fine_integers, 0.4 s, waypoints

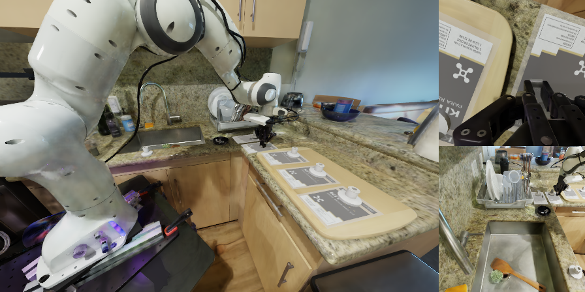R 681 -184 201, 0 -1 -100, 31 95 -1, 13. Camera 41 -440 534, 66 60 -46, 66 -75 -2
68055,-18449,20132,-4987,-31001,224,1350

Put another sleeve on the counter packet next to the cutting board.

68652,-18710,19358,-4720,-31066,105,28
